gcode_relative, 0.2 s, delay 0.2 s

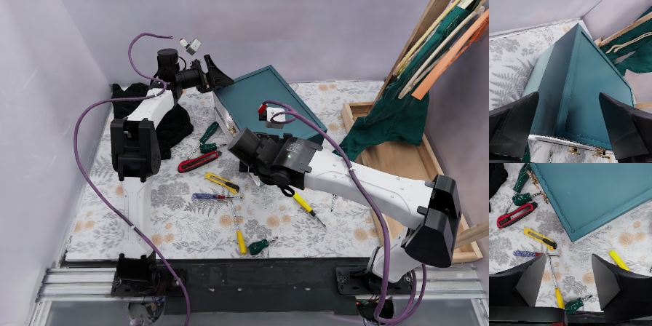R 271 -6 210, 76 6 -65, -2 -99 -11, 69. L 602 105 172, 47 -86 -20, -53 -46 72, 85. Camera -129 20 853, 52 2 -85, 0 -100 -3

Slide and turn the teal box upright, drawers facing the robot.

T1 G91 G1 X4.6 Y-10.7 Z-16.1 A-2.0 B1.2 C-0.5 S66.2
T2 G91 G1 X0.4 Y0.3 Z-0.1 A-0.2 B0.0 C0.1 S85.2
